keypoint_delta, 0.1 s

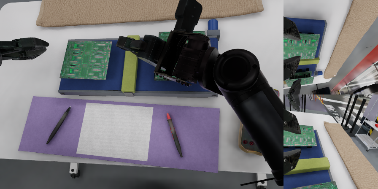R -146 607 373, -66 56 51, 62 79 -6, 36. L -389 609 396, 76 56 34, 61 -79 -7, 36. Camera 752, -16 92 35, 99 17 0

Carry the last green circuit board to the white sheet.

R485517500497495501502503500 L494516499503497499497504500
